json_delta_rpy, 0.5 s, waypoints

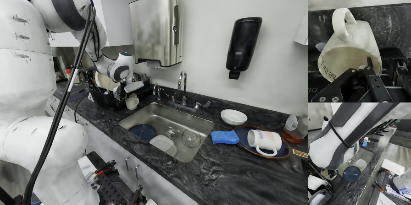R 509 363 95, 8 33 -94, -100 8 -5, 28. Camera 23 -374 489, 65 61 -45, 66 -75 -5

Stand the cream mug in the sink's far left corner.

{"arm": {"position": {"x": 0.3, "y": 2.1, "z": -1.0}, "rotation": {"roll": 0.4, "pitch": 0.2, "yaw": 0.4}, "grip": 0.00}}
